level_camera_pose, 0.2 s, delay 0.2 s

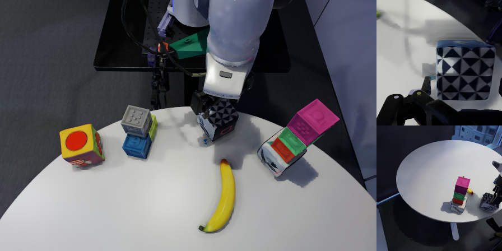R 76 516 309, 0 100 0, 87 0 50, 88. Camera 615, 0 89 45, 100 0 0
R519629327500600500587500550088

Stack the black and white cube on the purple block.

R520637327500600500587500550088
